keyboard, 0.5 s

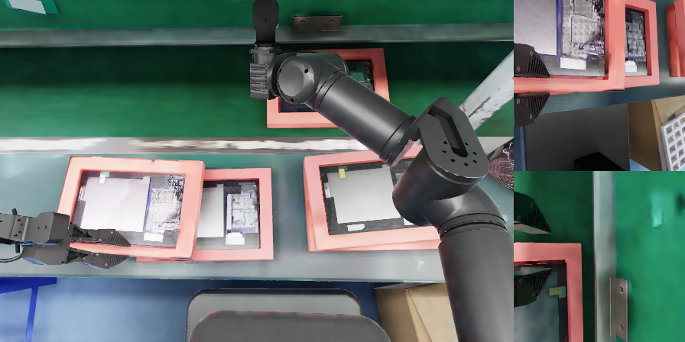R 3 778 520, 1 82 58, 100 0 -1, 45. L -316 759 75, 57 82 -3, -6 0 -100, 19. Camera 852, -4 95 31, 100 4 0

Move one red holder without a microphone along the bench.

R> x1 L> a74 f4 w2 q1 x13
